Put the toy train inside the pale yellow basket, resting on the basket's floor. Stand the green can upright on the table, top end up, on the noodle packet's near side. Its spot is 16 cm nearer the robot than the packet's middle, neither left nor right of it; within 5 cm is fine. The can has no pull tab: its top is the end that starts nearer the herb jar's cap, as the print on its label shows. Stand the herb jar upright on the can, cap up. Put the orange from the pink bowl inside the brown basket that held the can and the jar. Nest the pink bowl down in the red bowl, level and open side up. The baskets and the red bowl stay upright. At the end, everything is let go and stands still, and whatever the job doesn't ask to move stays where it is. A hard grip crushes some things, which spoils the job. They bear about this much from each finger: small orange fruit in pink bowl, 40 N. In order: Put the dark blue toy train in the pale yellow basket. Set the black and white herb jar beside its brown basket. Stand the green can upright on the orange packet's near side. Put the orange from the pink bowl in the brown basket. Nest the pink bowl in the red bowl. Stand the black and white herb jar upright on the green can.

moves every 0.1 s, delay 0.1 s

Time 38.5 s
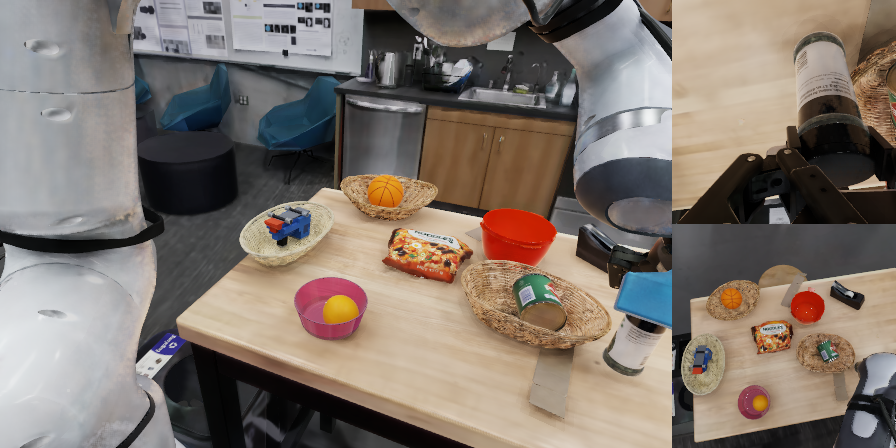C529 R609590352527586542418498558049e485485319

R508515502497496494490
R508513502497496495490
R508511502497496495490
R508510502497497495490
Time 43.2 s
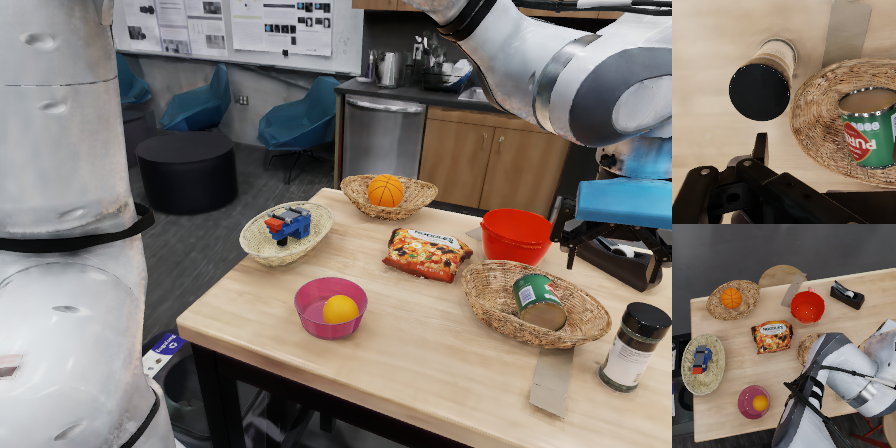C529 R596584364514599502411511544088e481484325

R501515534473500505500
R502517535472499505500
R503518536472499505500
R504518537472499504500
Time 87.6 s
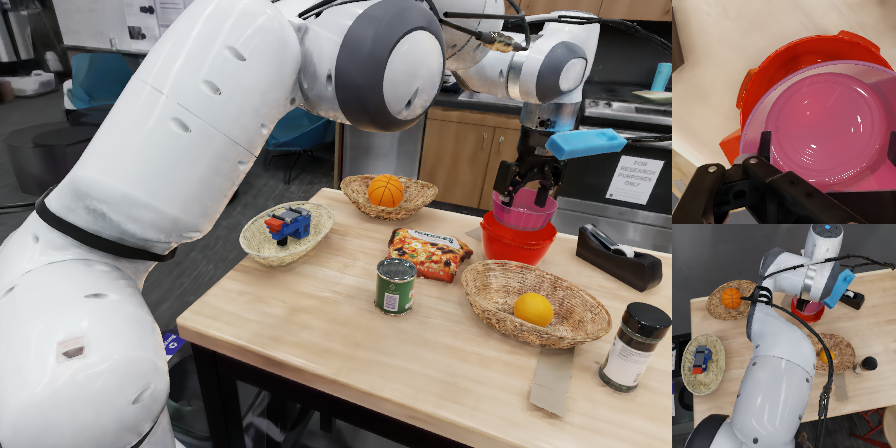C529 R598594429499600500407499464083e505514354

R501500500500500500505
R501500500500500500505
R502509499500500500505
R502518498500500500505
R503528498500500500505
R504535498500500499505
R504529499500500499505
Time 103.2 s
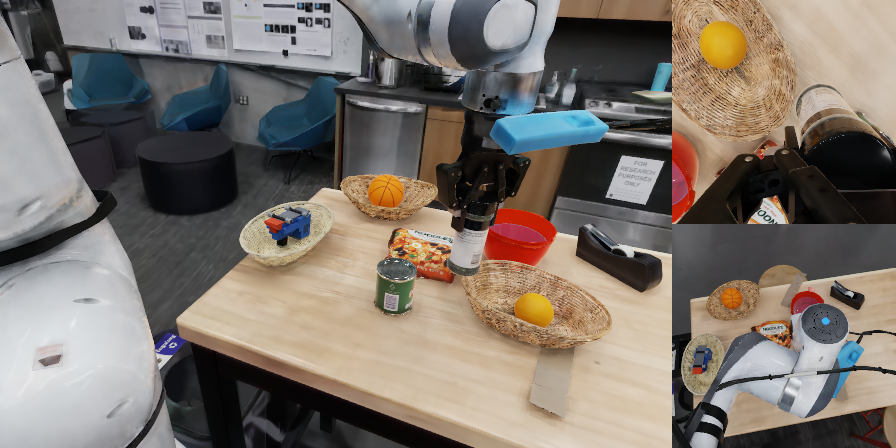C529 R554575382500600500407500464052e457478319

R465489512
R464491514500501499490
R463494516
R460496519502502499490
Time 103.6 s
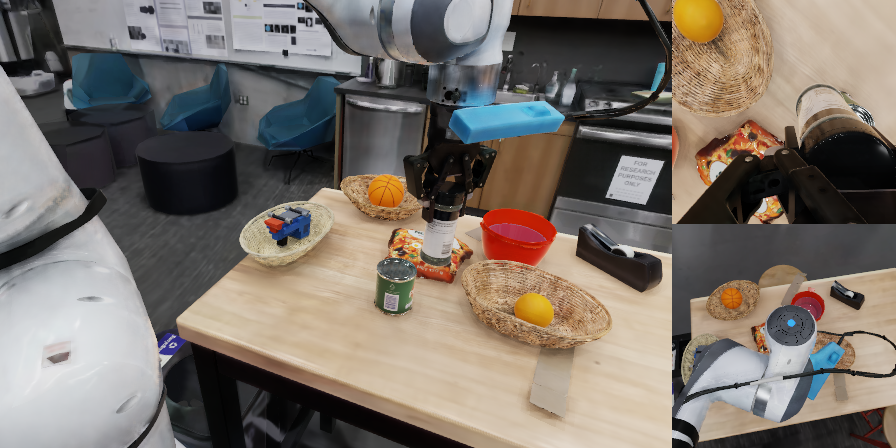C529 R544575387501600499407501464052e452478317

R462502520502502499490
R467507518503502499490
R473509514503502499490
R480508510503502499490
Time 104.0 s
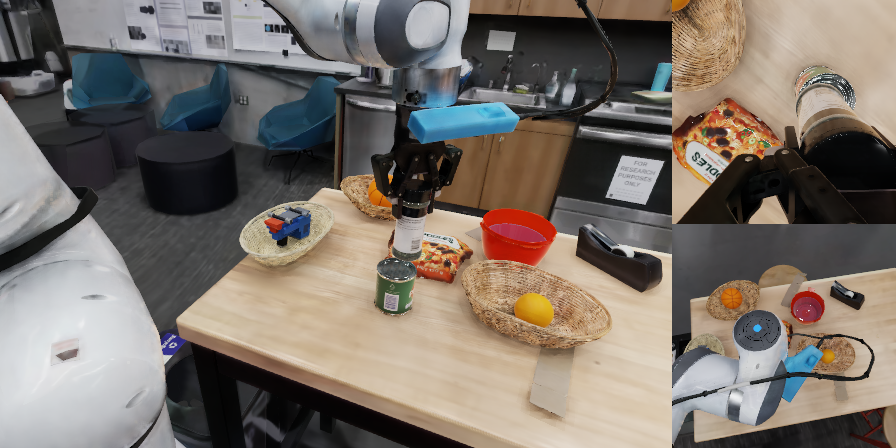C529 R534578393501600500406501465052e449478315

R488507506
R493506503
R496506502
R497505502
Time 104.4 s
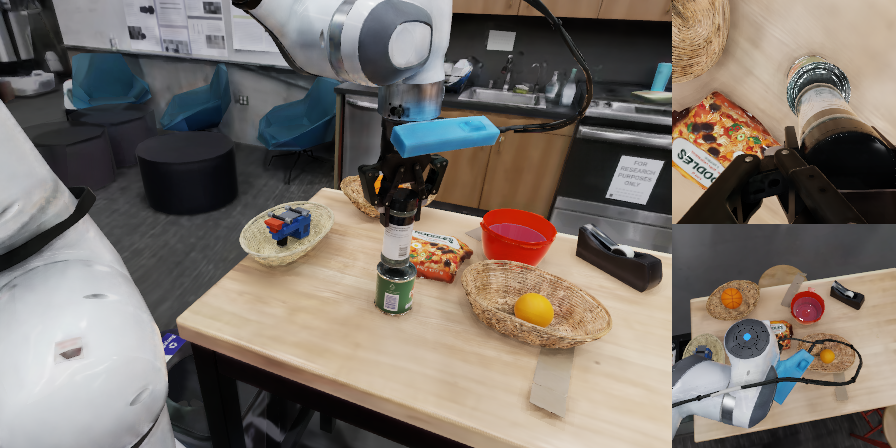C529 R532582394502600501406502466052e448478315

R498503503
R499498501500499501490
R500494499499499501490
R501492497498498501490
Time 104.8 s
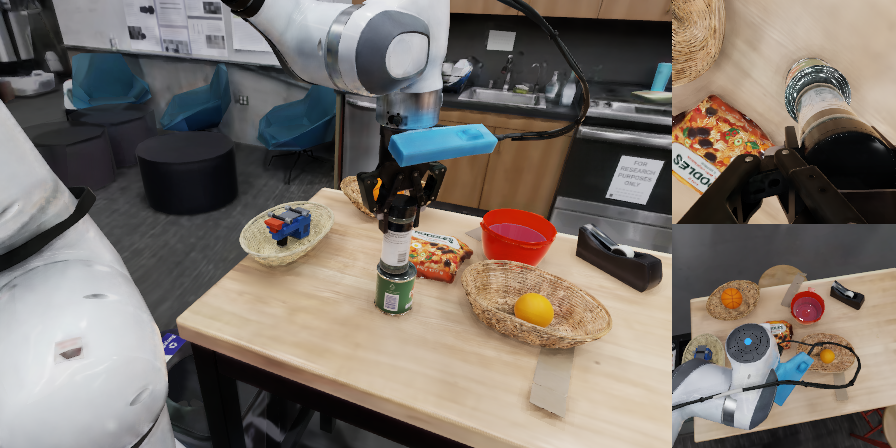C529 R532583394502600501406503466051e448478315

R501492496498498501490
R501492496498498501490
R501492496498498501490
R501492496498498501490
R501492496498498501490
R501492497498498501490
R503492498
R503494499
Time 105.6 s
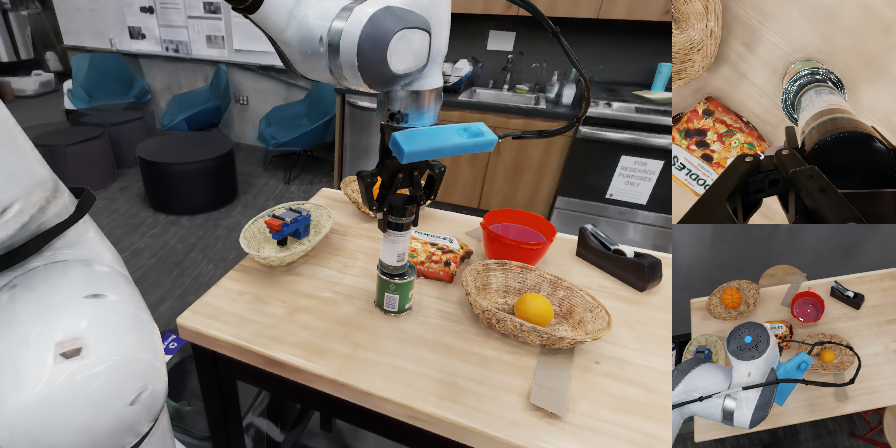C529 R531582393501600500406501465051e448478315

R502497499
hold
hold
hold
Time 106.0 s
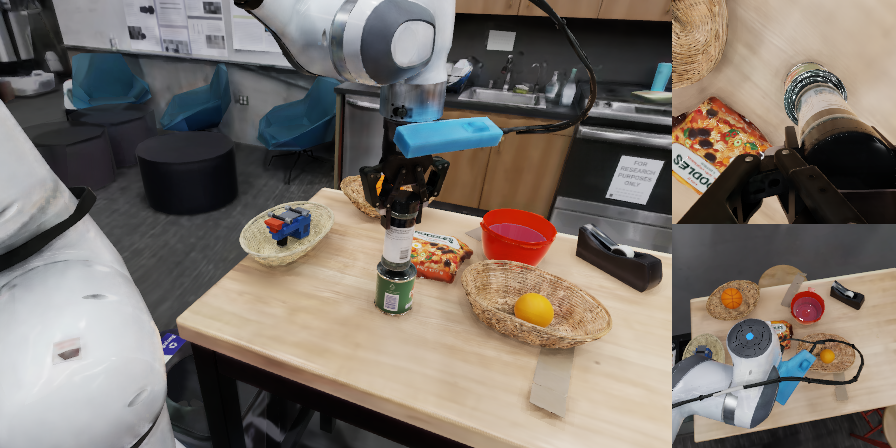C529 R532581392501600499407501464051e448478315

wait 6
R501503499
R502505498
R502507498
R502510499501499499490
R502511500
R503512502
R502509502
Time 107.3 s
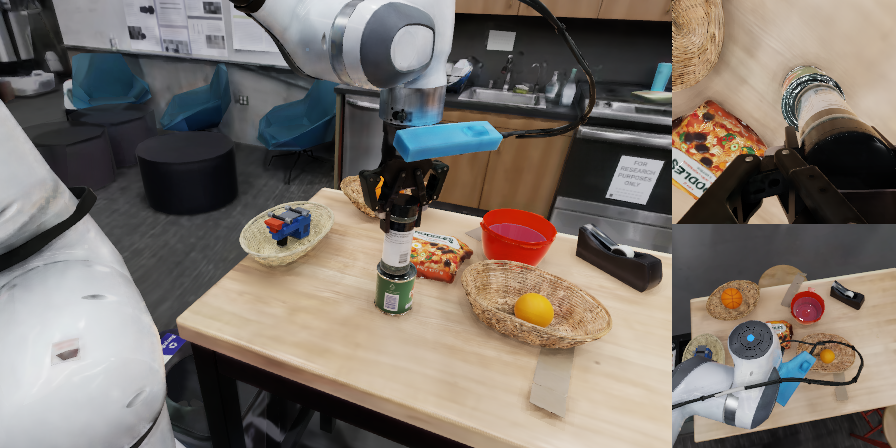C529 R532583391501600499407500464051e448478315

R502505502501500500490
R502504503501500500529
R502503503501500499529
R502503503501500499529
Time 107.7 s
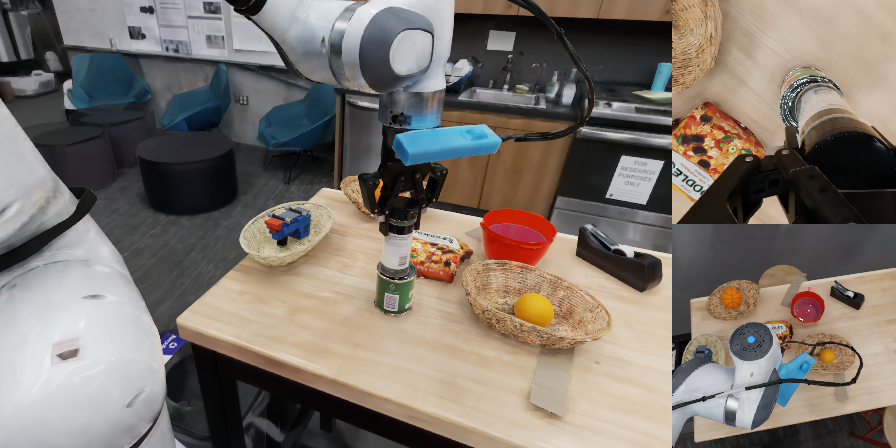C529 R532583391501600499407500464060e448478315

R502503503501500499520
R502503503501500499510
R502503503
R502503503
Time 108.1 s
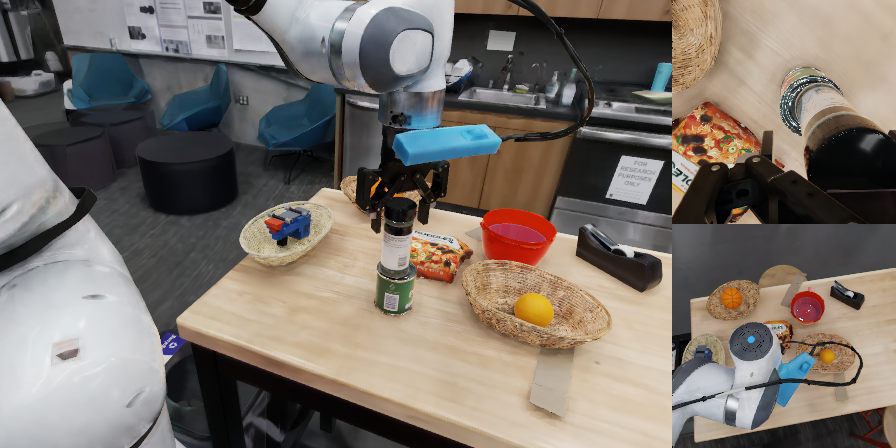C529 R532583391501600499407500464081e448478315

R502503503
R501503502
R500503501
R500502501
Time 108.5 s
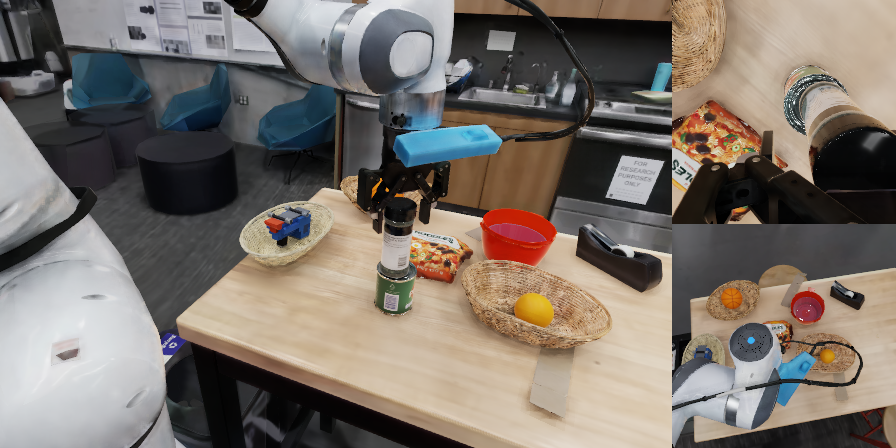C529 R532584392502600499407501464080e448478316

hold
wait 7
R500489500
R500479500
R500463500
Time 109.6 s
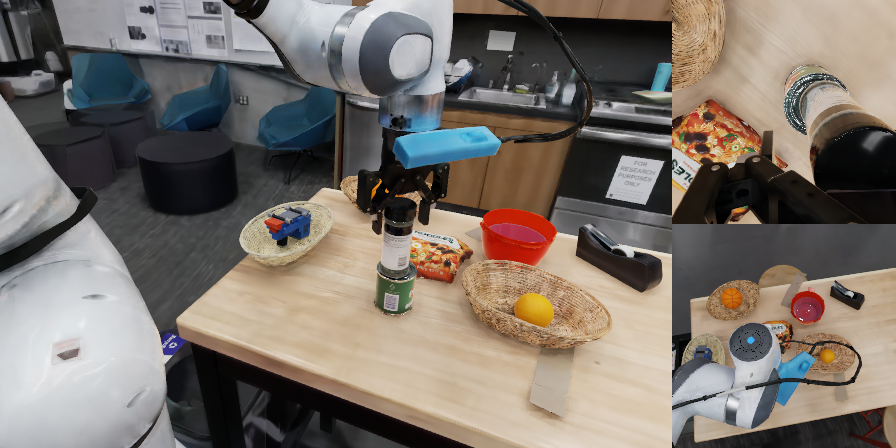C529 R532583393502600500407502464080e448478315

R498450498
R495440495499501501508
R493436493499500501508
R487439488499500502506
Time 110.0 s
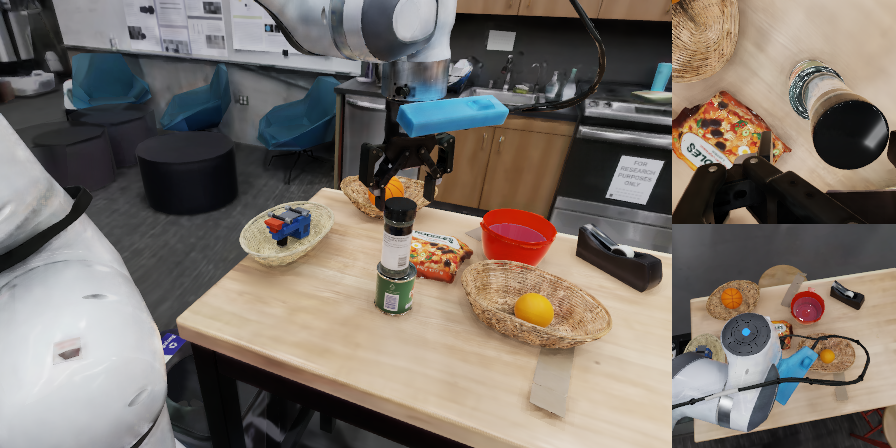C529 R533570393503600500407503464088e445478313

R482444483
R481456482
R481465483
R486478488
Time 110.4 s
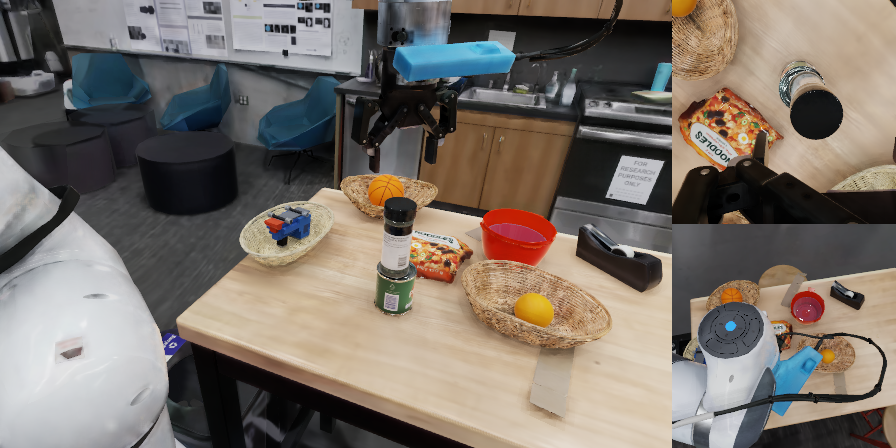C529 R529556389503600500406503465088e440479309

R490487492
R493493495
R494496496
R494497497
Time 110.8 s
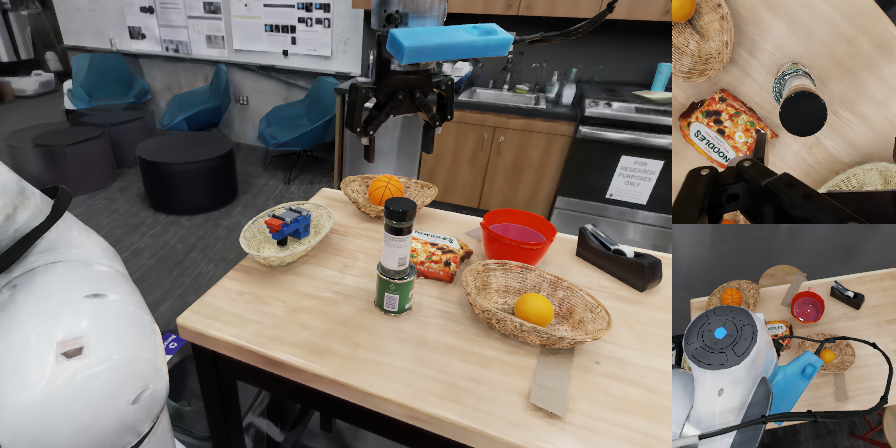C529 R528554387503600500406502465088e437479307

R495496498
R497496499
R498496500
R499498501
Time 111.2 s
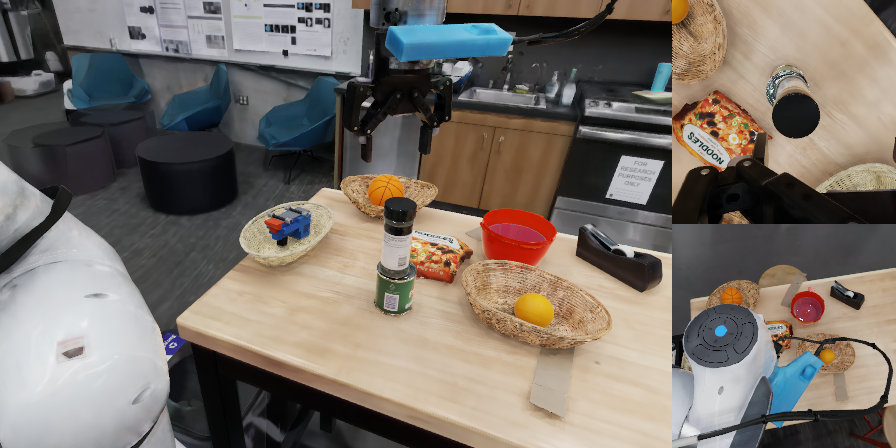C529 R527553387501600499407501464088e437479307

hold
hold
hold
hold
R500501512500502500460
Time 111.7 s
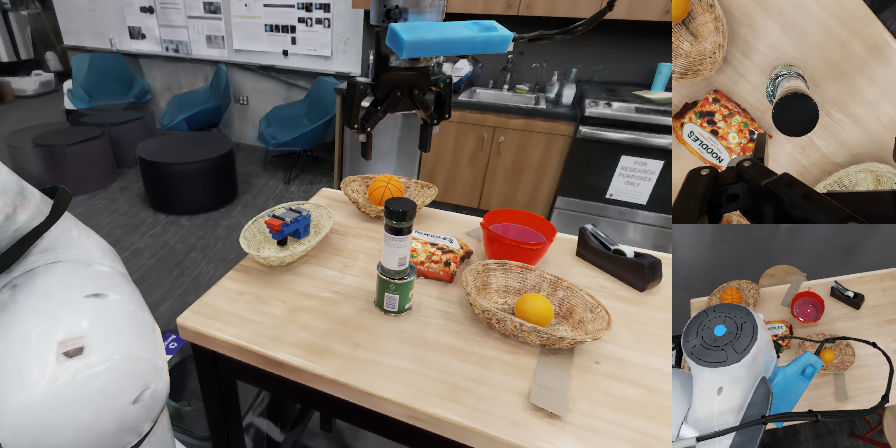C529 R527553387501600499407501464088e438479307

R502502522500504500460
R503503537500506500460
R506504548500508500460
R508506554500509500460
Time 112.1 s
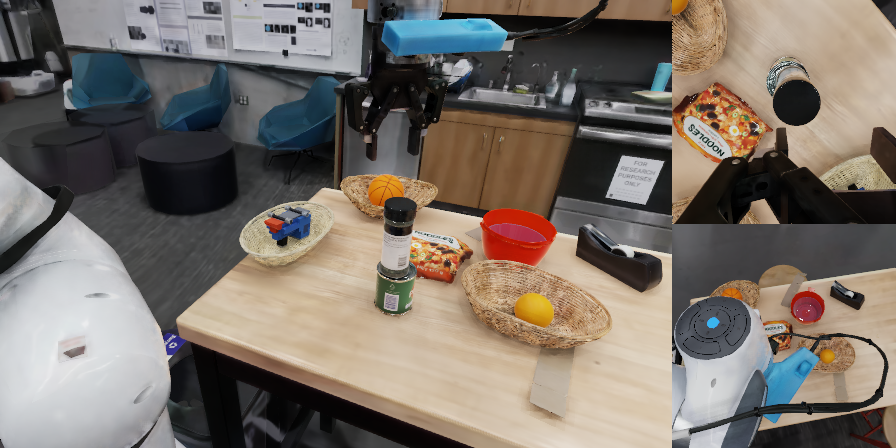C529 R526552392501600500406500466053e440479309

R511507558500510500460
R512507559500510499460
R513507560500511499468
R512506547500509499478
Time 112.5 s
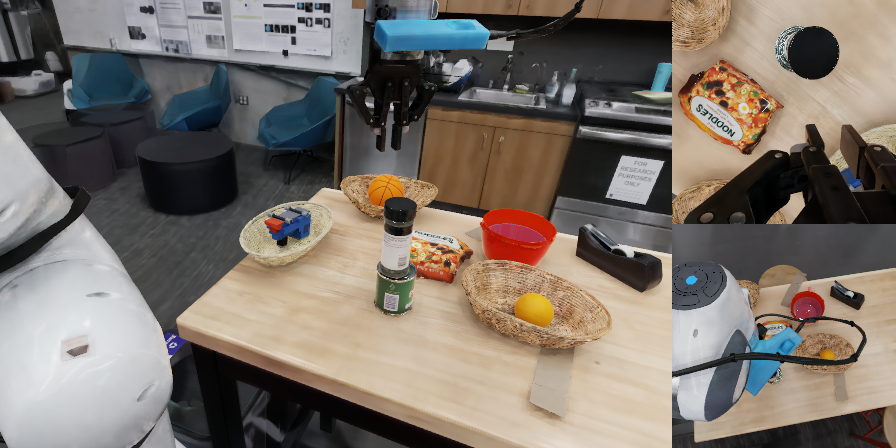C529 R526553407500600499404500473012e448478316

R512506547500508499488
R513506548500509498500
R513505553500510498500
R512505543499508497500
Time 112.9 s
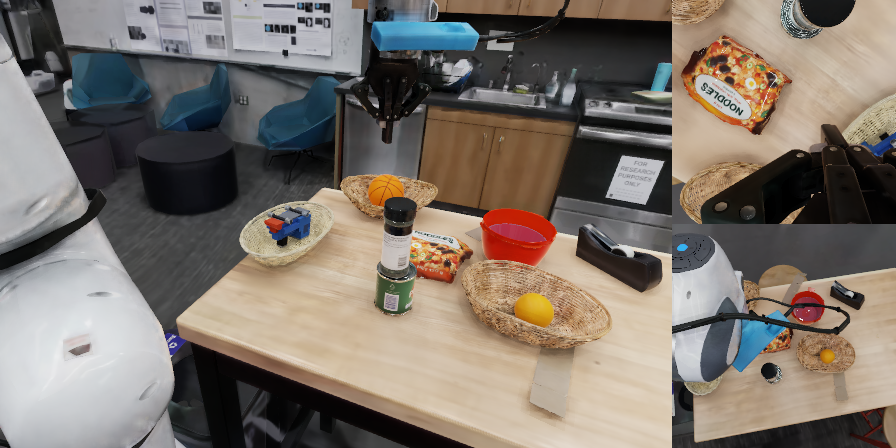C529 R527554418499600500402499479000e455479323

R513509545499508497500
R514512547499509498500
R514514552499510498500
R512513543499508498500
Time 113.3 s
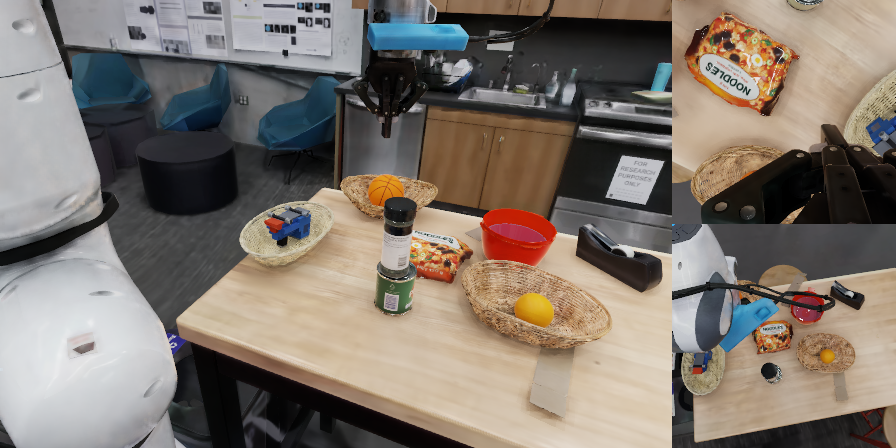C529 R529556430499600500401499486000e462480330

R512517543500508498500
R512521544500509498500
R513524548500510497500
R511520540500509497500
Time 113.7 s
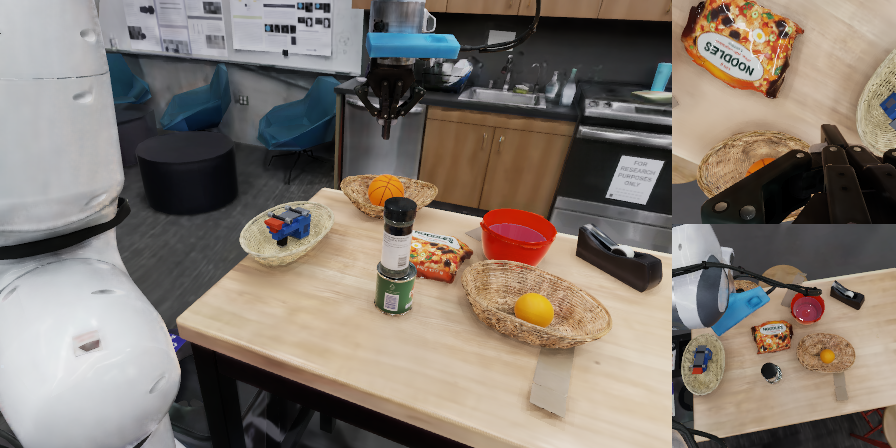C529 R530561440498600499400498492000e469484337

R511525540500509497500
R511529540500509497500
R512534542501510497500
R510528535501508498500
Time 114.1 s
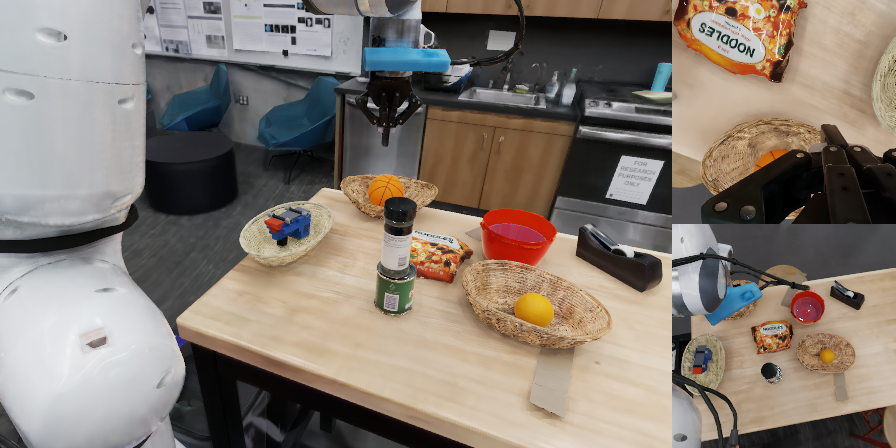C529 R531568448499600499400499499000e474488344

R511532534501508497500
R513534534501509496500
R514538536502510495500
R512534532502509496500
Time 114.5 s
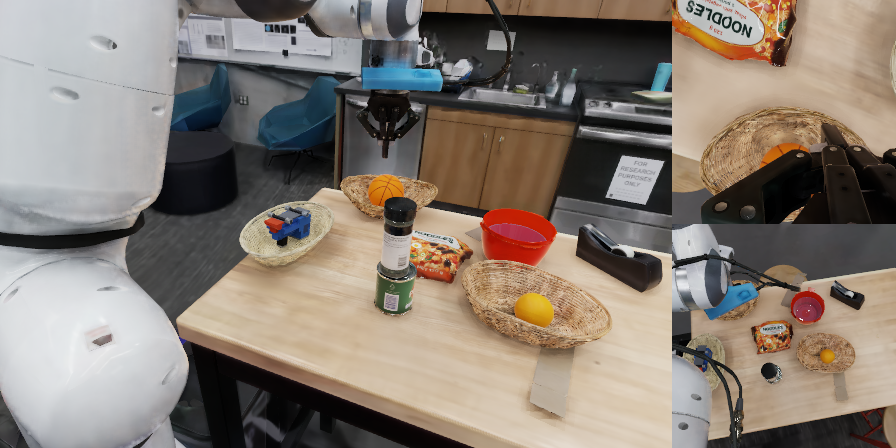C529 R532577456499600499400499506000e479492350

R512535531502508496500
R513533529502508496500
R513530528502508495500
R512527525502507495500
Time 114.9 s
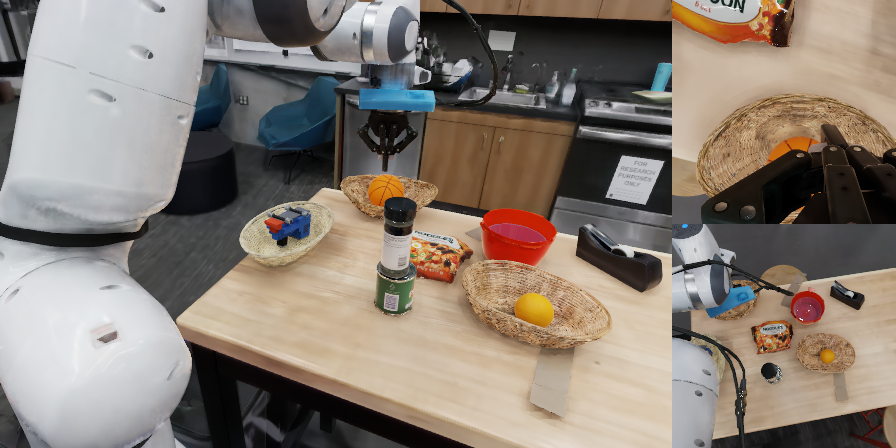C529 R534587462500600500401500512000e482497355

R510523522501506496500
R509520519501505497500
R509516517501505497500
R508514516502504497500
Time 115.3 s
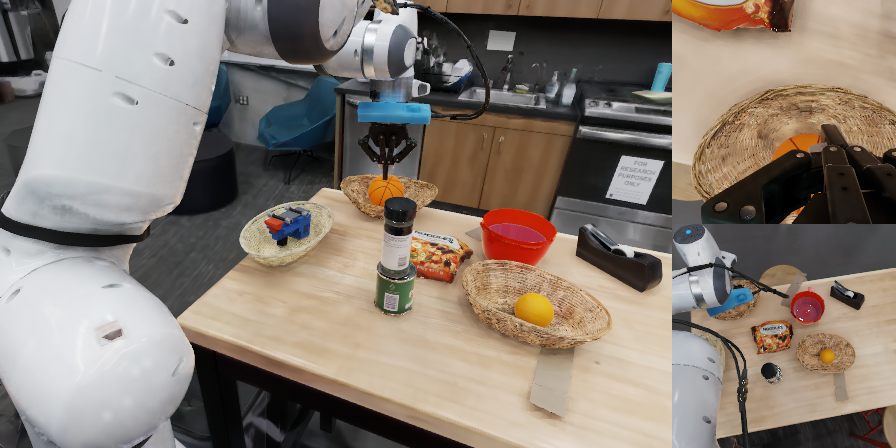C529 R535592465501600499401501515000e484500359

R506509511501503497500
R503505507501502498500
R501502503500502499500
R499501501500501500500
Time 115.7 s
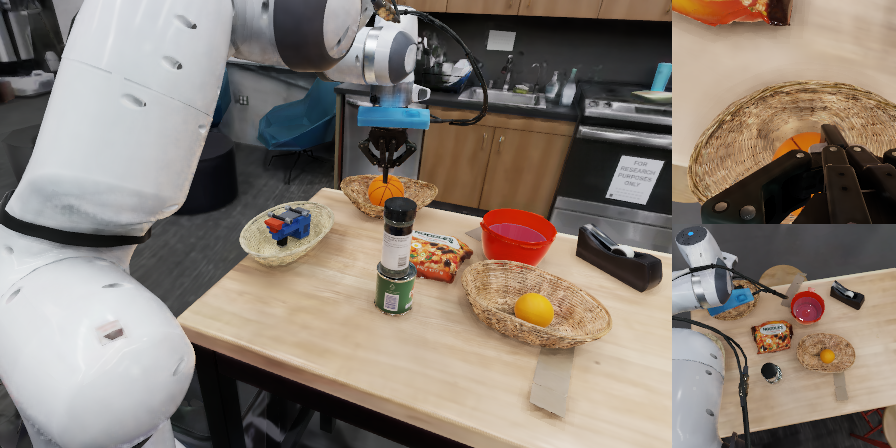C529 R535594466500600500401500516000e485502360

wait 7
R503510502500499500500
R508519502500496500500
R512531503500493500500
R516539504500491500500
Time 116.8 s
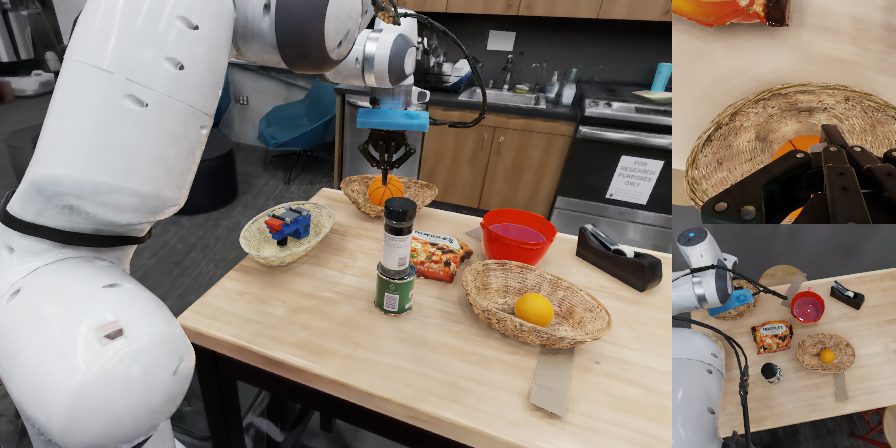C529 R535597466499600499401500515000e486503361

R516541505501492499500
R514538506502494498500
R511527506502496498500
R509521505502496498500
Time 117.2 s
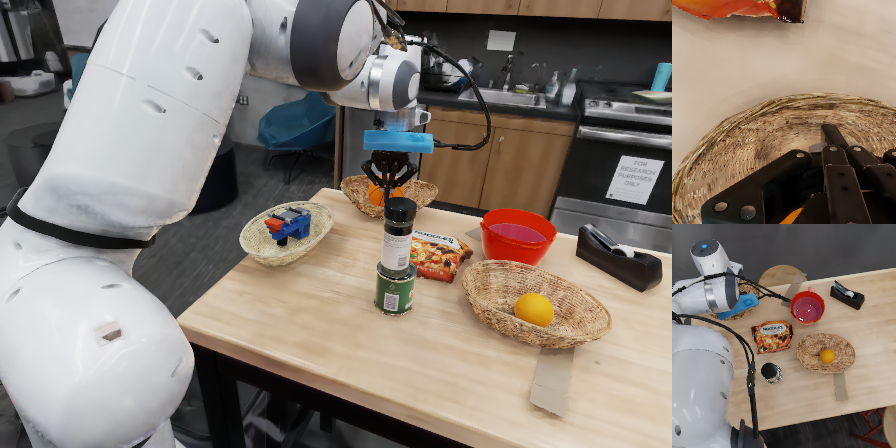C529 R537609466498600498401499511000e488507363

R508517504502496498500
R508512503502496497500
R508508502502497497500
R508505502501497497500
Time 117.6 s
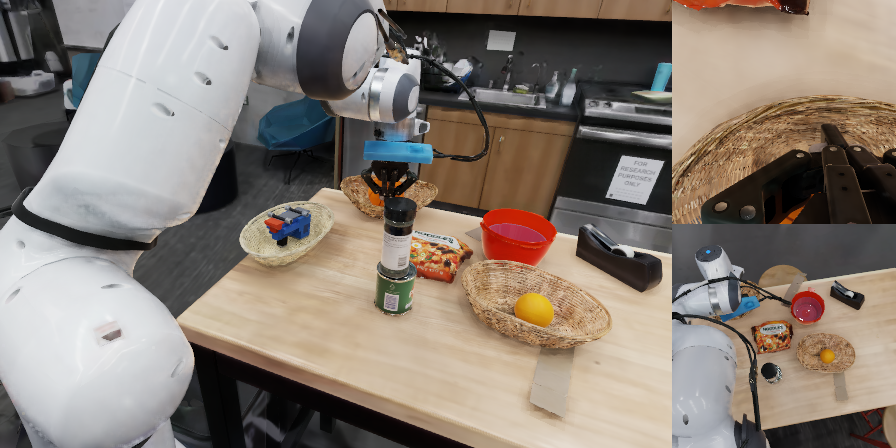C529 R537612467498600498401498511000e489508364

R507503499501497498500
R506502496501497498500
R505502493501497498500
R504502490501497498500
R504502491501497498500
R503500489502497497500
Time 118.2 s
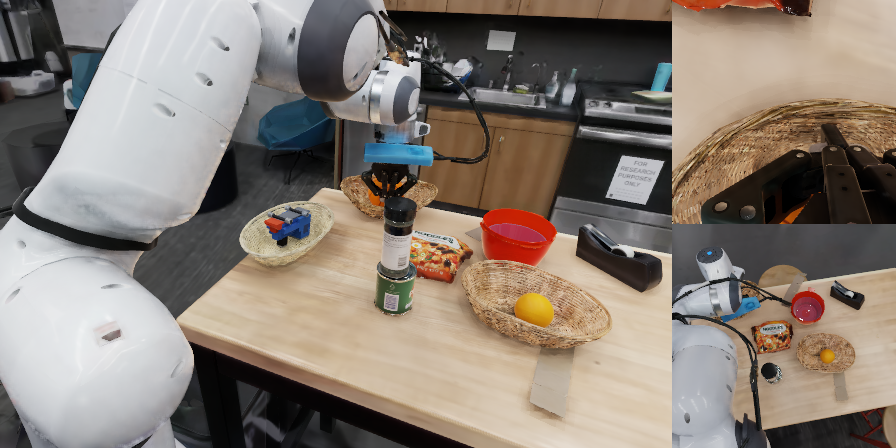C529 R537613466498600498401498511000e490508364

R502499488502497497500
R501497487502497497500
R501497486501497498500
R502496488501497498500
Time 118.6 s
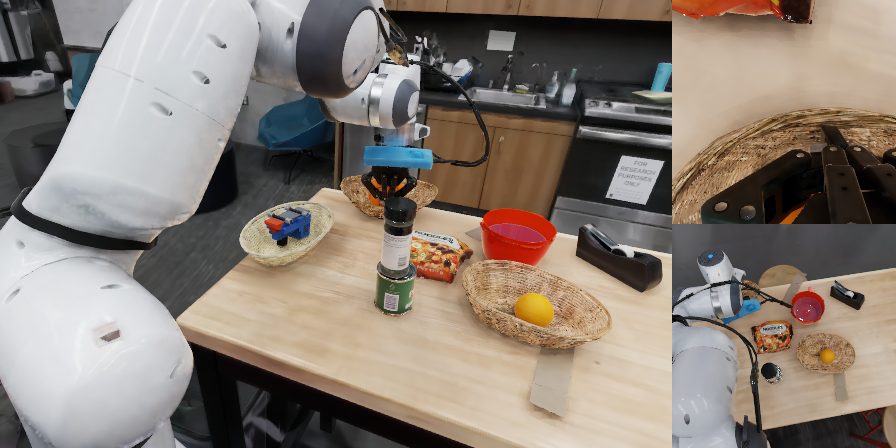C529 R537614465499600499401499511000e489508363

R502497490501497498500
R502498491501497498500
R502498493501497498500
R503498493502497498500
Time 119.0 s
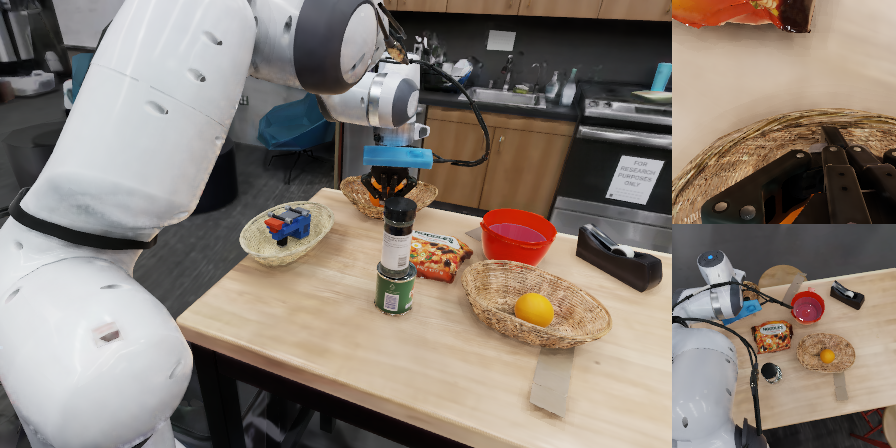C529 R537613464499600498401499511000e489506362

R503498493502497498500
R503498493501497498500
R502498494
R501499497
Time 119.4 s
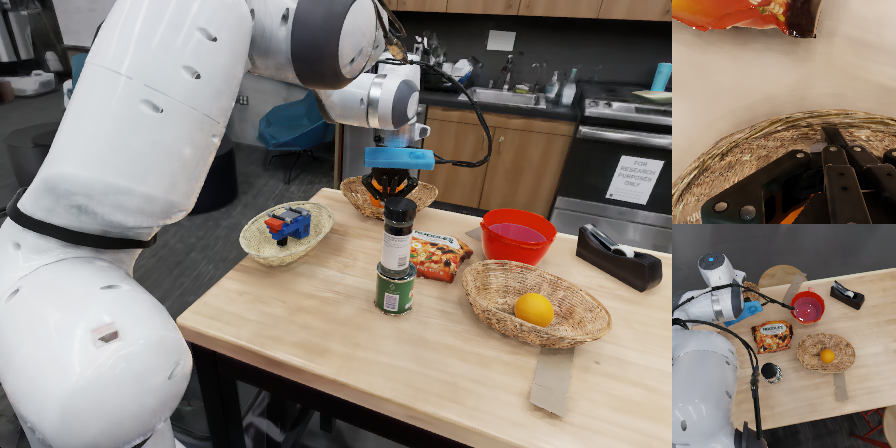C529 R537613462500600499400500509000e489505361

hold
hold
hold
R501501502
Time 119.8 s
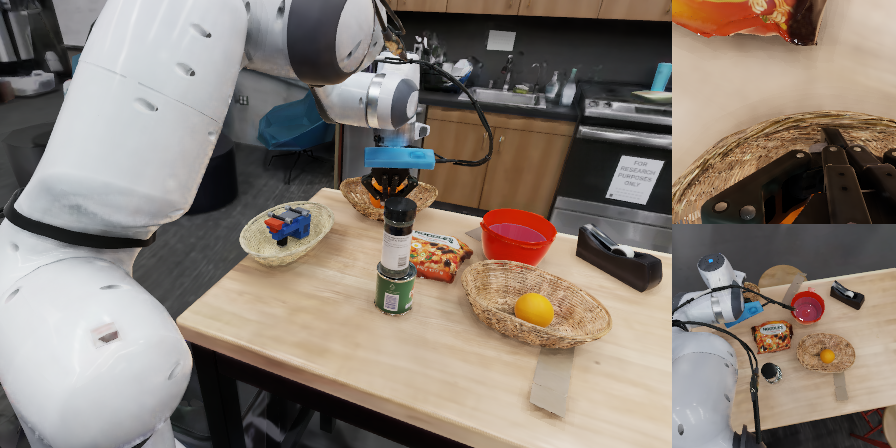C529 R537613462501600499400501508000e488504361

R501501502
R501501502
R501501502
R500501502
R500501502
R500501502
R500501502
R500501502
R500501502
R500501502
R501501502
R501501502
R501500502
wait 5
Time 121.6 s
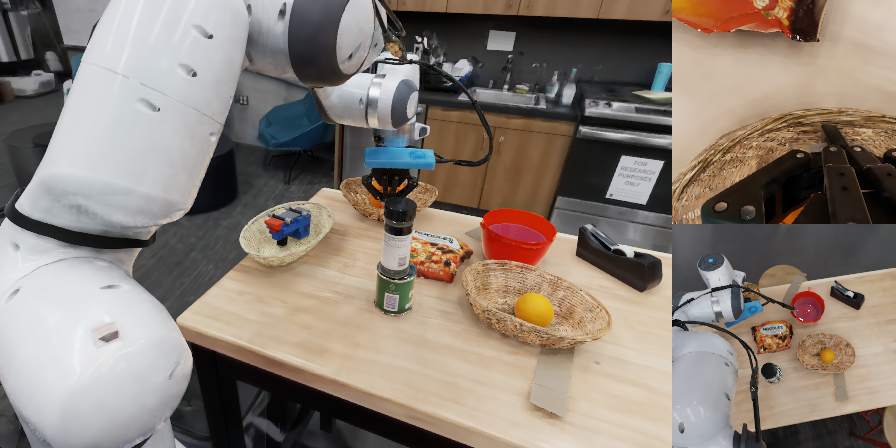C529 R537613462501600500400501508000e488504361

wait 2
R499500497
R499500496
R498500495
R498500494
R498500494
R497500494
R497493494
R497485495
R497473496
R497461496
R497451497
R496446497
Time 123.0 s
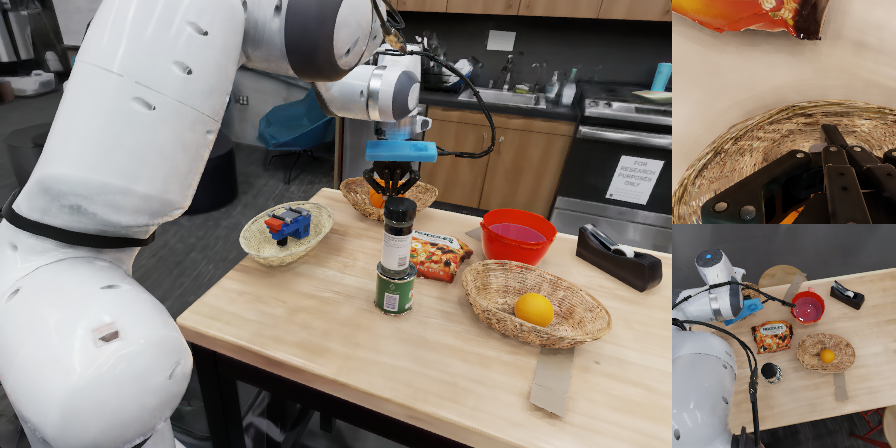C529 R539606462502600500400502508000e487503360

R494443497500500502540
R492442497500500503540
R491443497500500503540
R492445497500499503540
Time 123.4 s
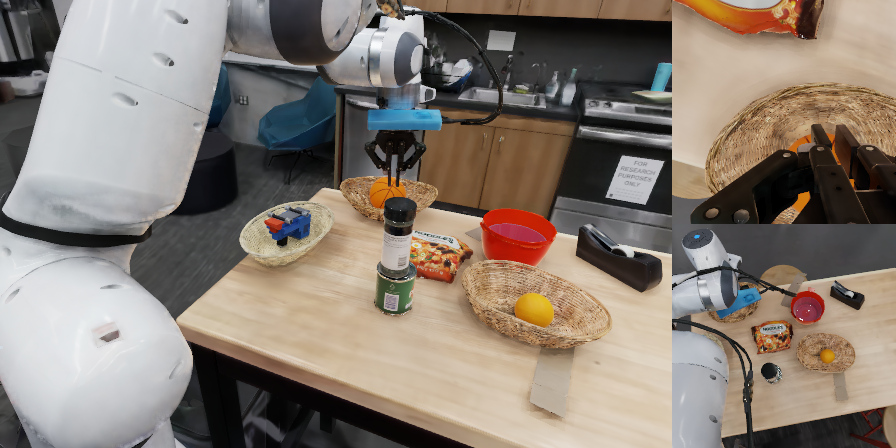C529 R539590462503600499400503509024e484499357

R492454497500499503540
R492463497501499503540
R492477498501498504540
R492488498500498504535
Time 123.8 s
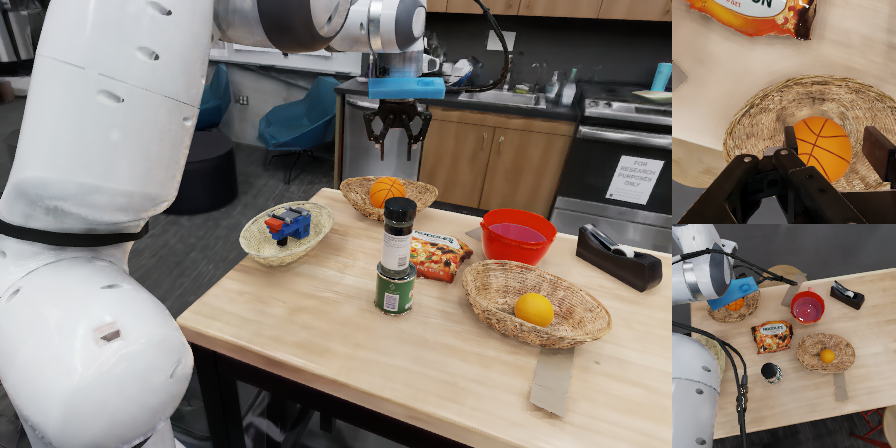C529 R539578462504600499401504510063e482497356

R492494498500498504526
R493497499500498504516
R493497499501498503506
R493497500501498503500
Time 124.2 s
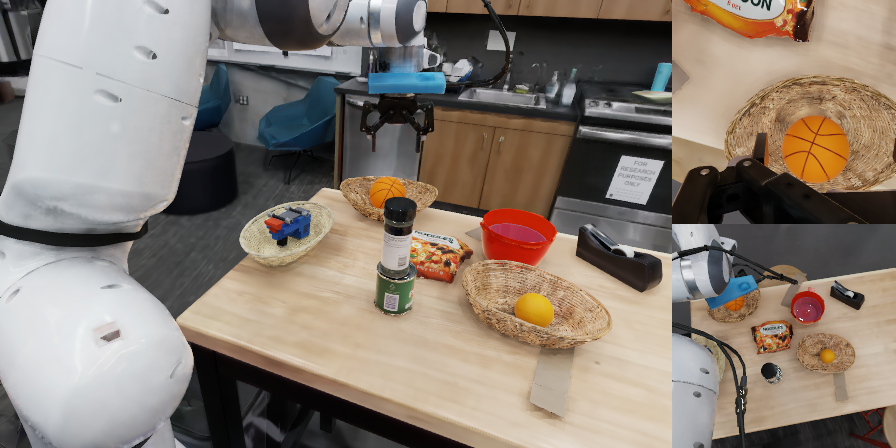C529 R538577461503600499401503510088e482497355

R494497499501498503500
R496497499
R498497498
R500498498
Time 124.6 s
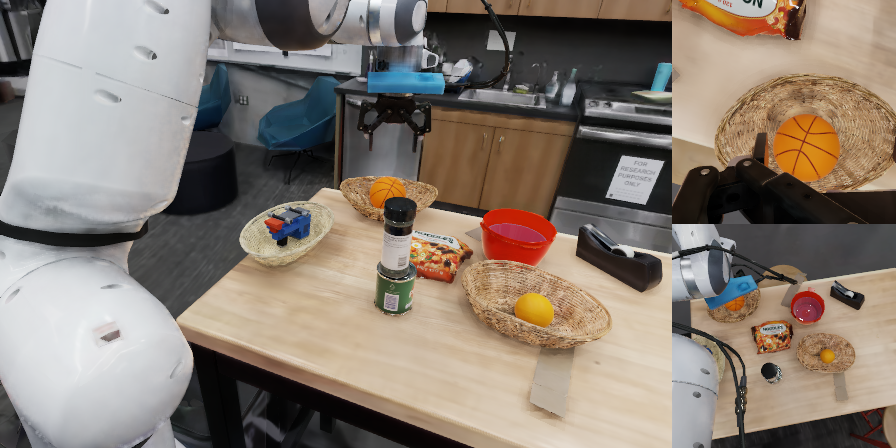C529 R537577462500600500400500508088e482497355

R501499498
hold
hold
hold
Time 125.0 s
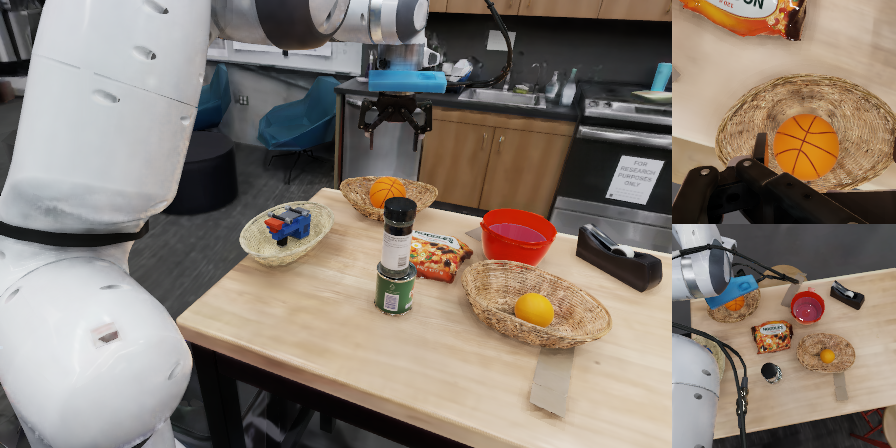C529 R537576461500600500400500508088e482497355

hold
hold
hold
hold
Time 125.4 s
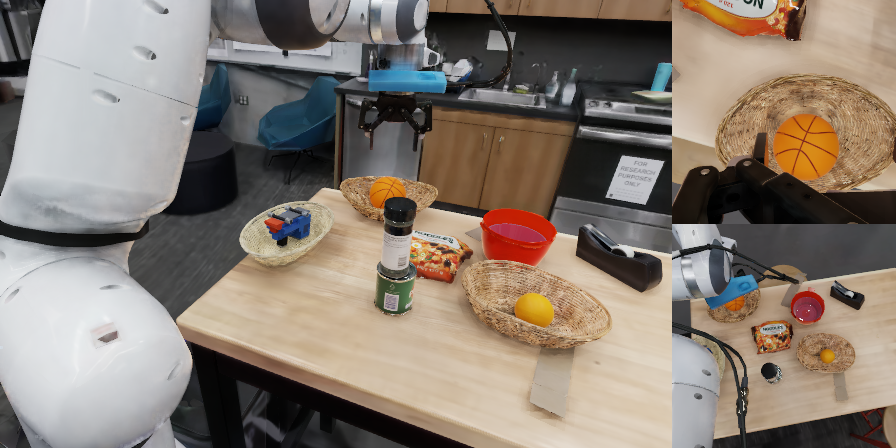C529 R537576461500600500400500508088e482497355

hold
hold
hold
hold
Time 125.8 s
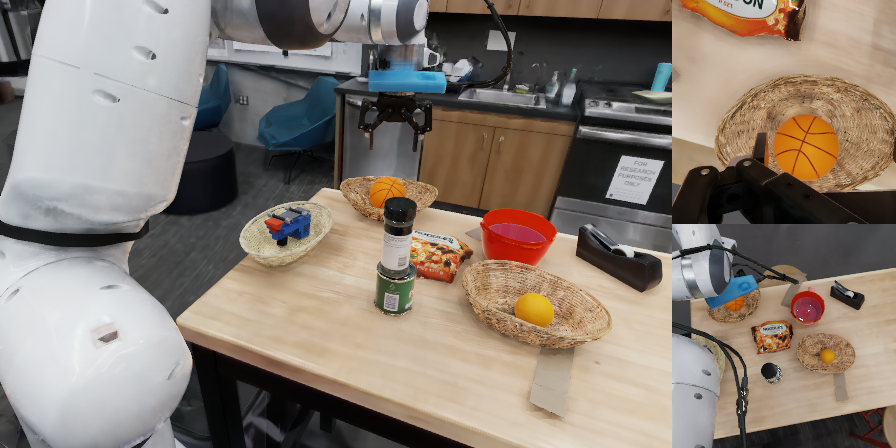C529 R537577461500600500400500508088e482497355

hold
hold
hold
hold
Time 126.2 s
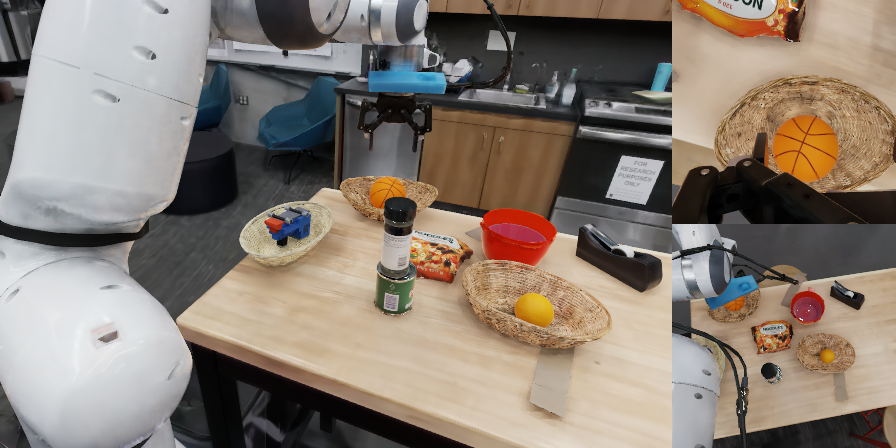C529 R537577461500600500400500508088e482497355

done
